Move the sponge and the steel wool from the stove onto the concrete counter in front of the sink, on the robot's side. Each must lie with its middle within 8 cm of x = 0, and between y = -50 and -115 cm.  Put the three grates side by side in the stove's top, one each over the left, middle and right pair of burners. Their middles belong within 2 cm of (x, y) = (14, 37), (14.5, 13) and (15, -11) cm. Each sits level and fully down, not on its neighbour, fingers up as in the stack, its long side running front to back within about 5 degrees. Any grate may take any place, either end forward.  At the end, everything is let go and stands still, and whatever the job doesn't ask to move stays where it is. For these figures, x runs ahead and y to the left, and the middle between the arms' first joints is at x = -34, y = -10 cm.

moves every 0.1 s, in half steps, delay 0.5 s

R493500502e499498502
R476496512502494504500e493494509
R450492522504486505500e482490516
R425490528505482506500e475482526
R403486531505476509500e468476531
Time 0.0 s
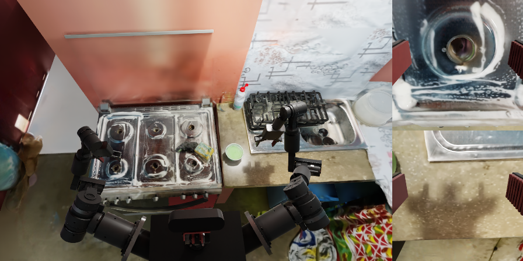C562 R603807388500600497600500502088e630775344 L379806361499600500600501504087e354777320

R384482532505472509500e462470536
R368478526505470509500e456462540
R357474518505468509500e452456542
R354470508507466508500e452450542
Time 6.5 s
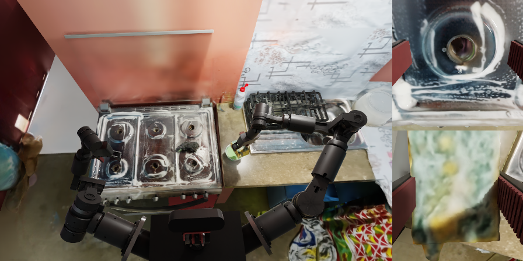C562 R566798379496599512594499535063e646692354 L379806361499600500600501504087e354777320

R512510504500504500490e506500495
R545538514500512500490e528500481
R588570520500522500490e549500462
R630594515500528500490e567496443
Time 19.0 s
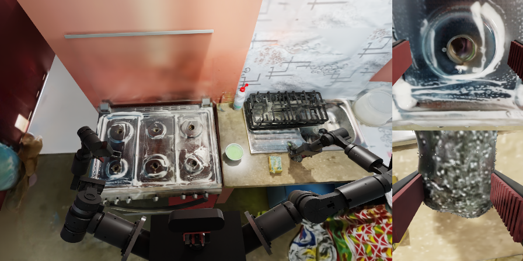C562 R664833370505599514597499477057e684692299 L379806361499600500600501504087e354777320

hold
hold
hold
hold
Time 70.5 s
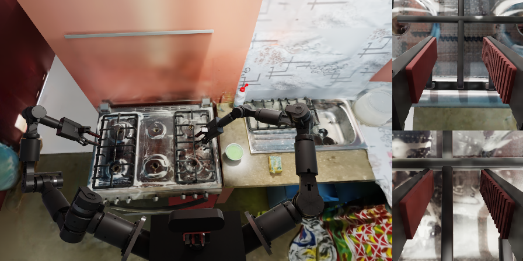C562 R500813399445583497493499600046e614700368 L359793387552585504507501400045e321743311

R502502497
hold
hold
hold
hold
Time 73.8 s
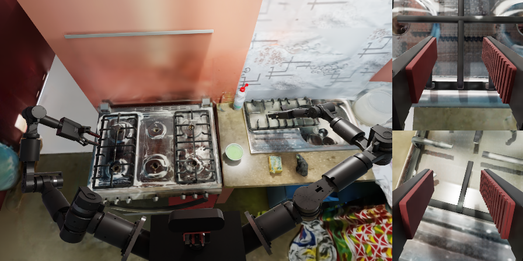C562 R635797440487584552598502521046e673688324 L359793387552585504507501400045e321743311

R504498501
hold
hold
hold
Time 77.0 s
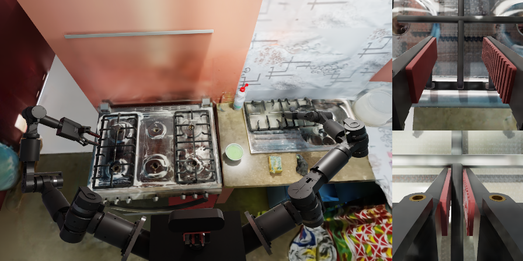C562 R652828458496584554600499509010e666705342 L359793387552585504507501400045e321743311

R496468492
R497472498
R499482504
R500488510
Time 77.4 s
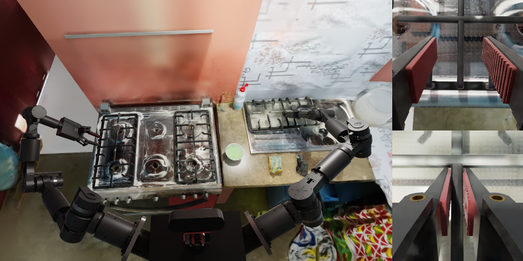C562 R652824457496584554600498509010e667702340 L359793387552585504507501400045e321743311

R500488510
R500488510
R500490510
R500490510
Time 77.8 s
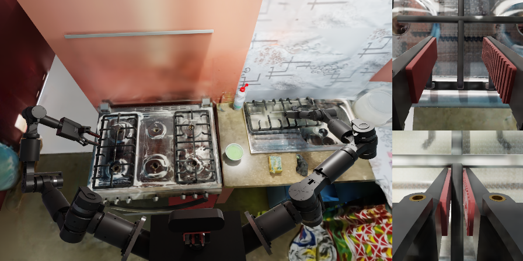C562 R652820455497584554600498509010e668699338 L359793387552585504507501400045e321743311

R498492509
R501494506
R500496503
hold
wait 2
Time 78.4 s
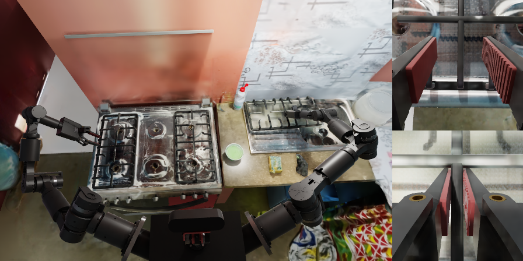C562 R652820455496583555600499509010e668699338 L359793387552585504507501400045e321743311

R505494491e503494492
R517480468497496498491e512476474
R532460433490492497491e524456450
R538442403487490497491e529438424
R533428379487488500491e529428401
R520420361486484505491e525424383
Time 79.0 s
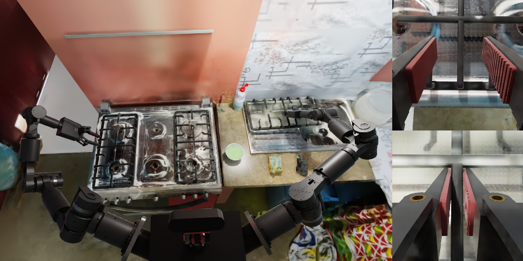C562 R652819455496583555600499509010e669697335 L359793387552585504507501400045e321743311

R504418348488482509491e515426373
R485418349491482511491e506434368
R470422360493482512491e496444375
R461432381496484512491e489458393
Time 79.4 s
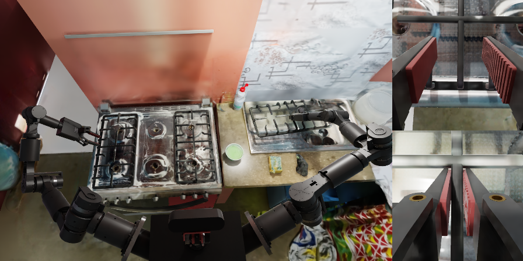C562 R658808436493587548598498518010e673687322 L359793387552585504507501400045e321743311

R464448409498488509491e487470416
R476470446499494507491e491484450
R489488479e496494479
R496498495
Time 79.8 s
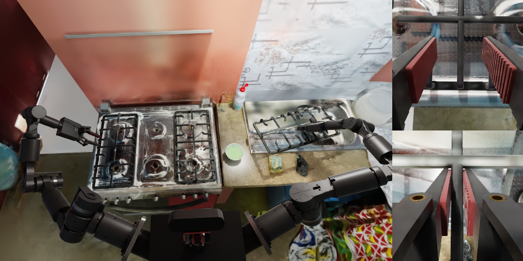C562 R654789403479590539593507536010e675673296 L359793387552585504507501400045e321743311

R498500496
R497500498
R495502496
R495502496
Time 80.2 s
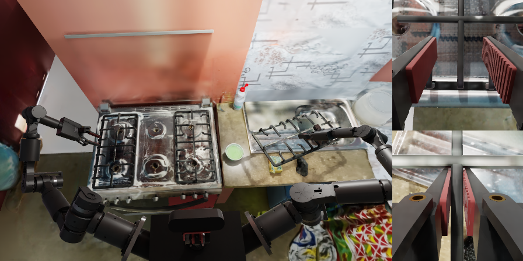C562 R650783393474589538591510540010e674669285 L359793387552585504507501400045e321743311

R497502498
hold
hold
hold
R486500502499496502491e502504507
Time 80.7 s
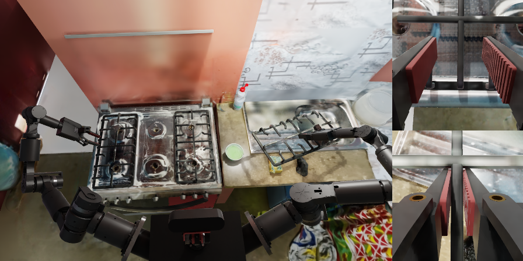C562 R650783393473589538591510539010e674669285 L359793387552585504507501400045e321743311

R443502509498482503491e510516526
R389504515496466505491e518532552
R342498517495452506491e520544579
R310488509494440508491e514554602
R293476499495432506491e504560619
R290464486499428502491e488558630
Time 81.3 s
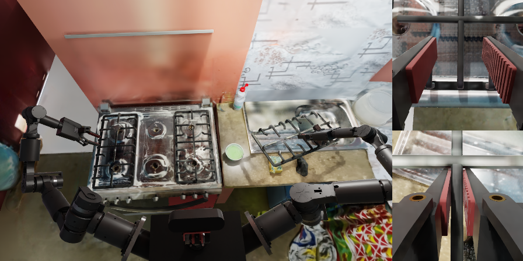C562 R645784394471589535589512543010e675671289 L359793387552585504507501400045e321743311

R297452474503426500491e468554635
R313442464505426496491e448546635
R331434460509432495491e433534628
R356434457512440491491e423524612
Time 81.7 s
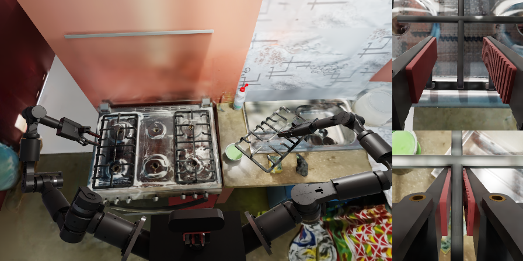C562 R609782394456589516563518575010e676680307 L359793387552585504507501400045e321743311

R384438458513448490491e419514594
R407444463512456491491e425506573
R431456472509468495491e439502552
R462474483505484496491e465500529
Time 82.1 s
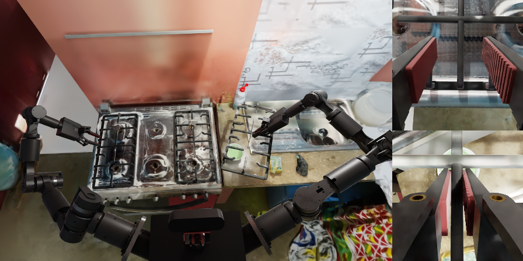C562 R571771387456590495517514597010e668690333 L359793387552585504507501400045e321743311

R486490495503494500491e487500510
hold
hold
hold
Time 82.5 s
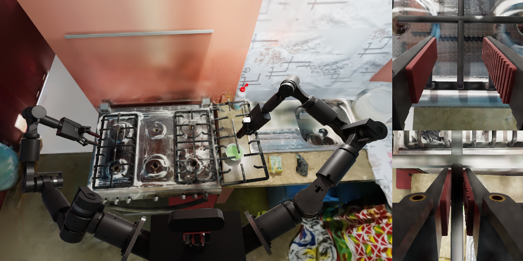C562 R553760379465593489486506599010e655692349 L359793387552585504507501400045e321743311

hold
R489500504e494502505
R466504514499500504491e478506518
R434508527498502509491e458510531
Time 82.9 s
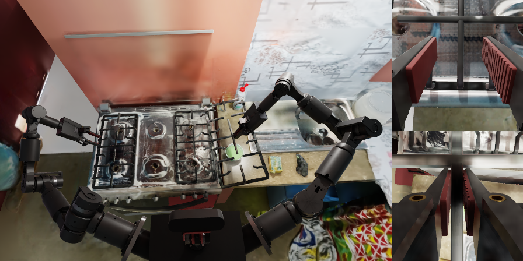C562 R551759379465593489484505599010e650693352 L359793387552585504507501400045e321743311

R401514537497502510491e436516544
R374520541496502512491e414520552
R351530541495502514491e395526553
R335540539496502512491e379530551
R323550532496504512491e366534542
R318558523497504510491e357536531
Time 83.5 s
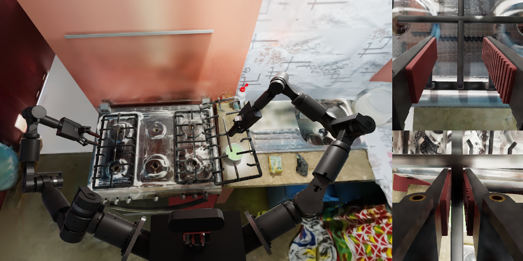C562 R539760385461591489485505599010e642695357 L359793387552585504507501400045e321743311

R319568511499504507491e352536517
R323574499501502506491e351536503
R333574487502502504491e356534489
R350572477503502502491e368532478
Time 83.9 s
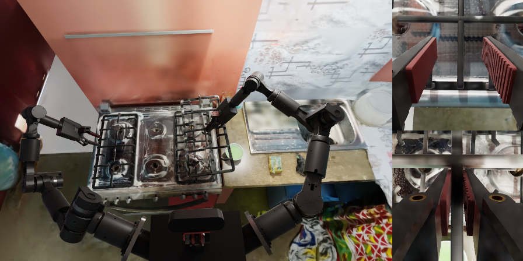C562 R501770395451586488488507599010e615702367 L359793387552585504507501400045e321743311

R368568471506502502491e382530469
R388560468507502501491e400526465
R411548471507500501491e417520466
R436534478e441514472
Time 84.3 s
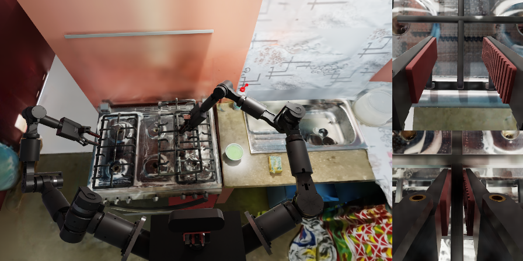C562 R469784396448585490490505599010e590708368 L359793387552585504507501400045e321743311

R462518483e464508482
R485506493e488502493
R494500498
hold
